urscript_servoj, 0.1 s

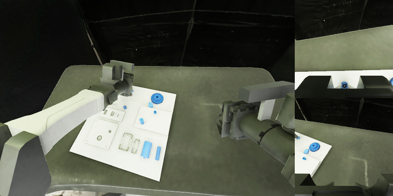R joints -3 67 53 -24 -9 -7, 332 -248 161, 78 11 -62, 15 -99 0, 48. L joints -16 126 90 -4 0 0, 547 92 35, 74 -22 -64, -29 -96 0, 12. Camera 189 -28 543, 51 5 -86, 1 -100 -5
servoj([-0.0564, 1.1754, 0.9195, -0.4231, -0.1587, -0.1296]) # right
rq_move(89) # right
servoj([-0.2823, 2.2051, 1.5772, -0.0639, 0.0067, 0.0076]) # left
rq_move(214) # left

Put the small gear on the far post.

rq_move(83) # right
servoj([-0.2825, 2.2092, 1.5753, -0.0583, 0.0059, 0.0078]) # left
rq_move(255) # left
